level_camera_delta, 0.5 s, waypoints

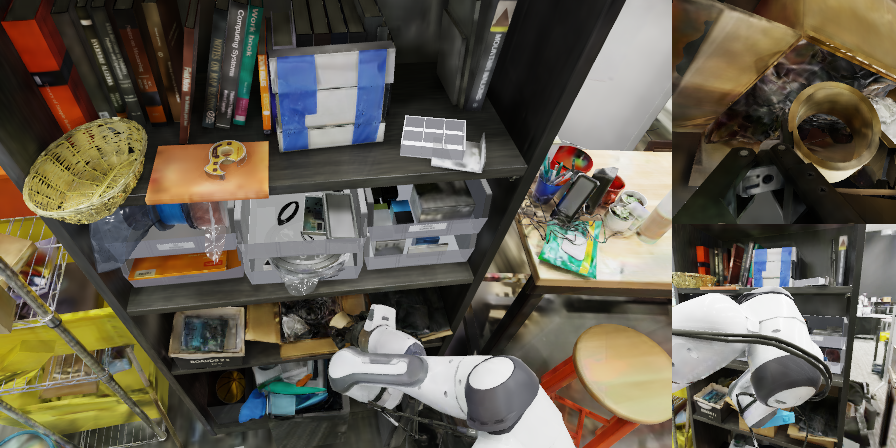R 27 1132 559, -44 68 58, -79 1 -61, 55. Camera 1053, 1 77 63, 100 -1 0

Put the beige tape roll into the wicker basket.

R568383452443543479460
